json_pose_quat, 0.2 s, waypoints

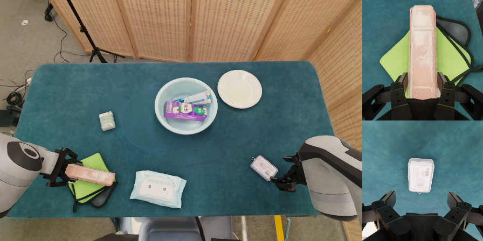R 355 -368 108, 24 32 -92, -79 61 1, 85. L 318 377 60, -6 -34 -94, -99 15 1, 48. Camera 226 -29 856, 37 2 -93, 5 -100 0
{"right": {"position": [0.355, -0.368, 0.108], "rotation": [0.180, -0.429, 0.880, 0.093], "gripper": 0.085}, "left": {"position": [0.318, 0.377, 0.060], "rotation": [0.133, 0.642, -0.747, 0.110], "gripper": 0.048}}

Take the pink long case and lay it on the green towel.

{"right": {"position": [0.355, -0.371, 0.103], "rotation": [0.179, -0.423, 0.884, 0.089]}, "left": {"position": [0.320, 0.378, 0.055], "rotation": [0.131, 0.642, -0.747, 0.110], "gripper": 0.008}}
